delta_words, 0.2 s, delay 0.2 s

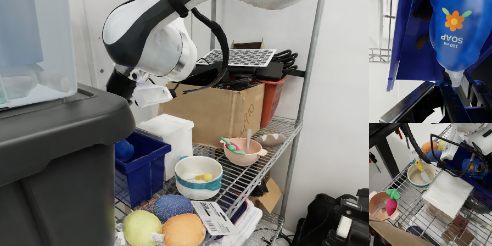R -227 213 544, -57 82 9, -36 -15 -92, 21. Camera 380, 0 36 93, 100 1 0

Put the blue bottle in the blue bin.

R left 11 down 50 away 8 tipaway 1 close 21
